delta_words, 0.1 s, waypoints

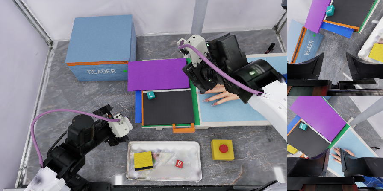R 121 600 350, -37 73 57, 74 -14 66, 36. L -162 705 256, 56 49 66, 45 49 -75, 80. Camera 835, -9 89 44, 100 10 0

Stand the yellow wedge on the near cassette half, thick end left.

R right 86 up 9 near 12 tipaway 1 ccw 25 tipright 2 open 1 L left 1 near 32 tipnear 16 ccw 20 tipright 3 open 1
